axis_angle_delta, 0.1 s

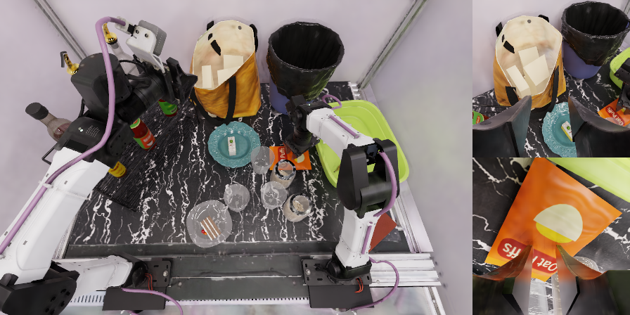R 396 -215 37, 9 -18 -98, -85 -53 2, 26. L 427 109 406, 85 -52 -10, -52 -85 1, 45. Camera 28 -13 780, 43 1 -90, -1 -100 -2

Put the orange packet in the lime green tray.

right position: -0.1 -0.1 -1.3; rotation: -0.48 -0.88 0.06 0.3; gripper: 2.6
left position: 0.0 0.0 0.0; gripper: 4.5
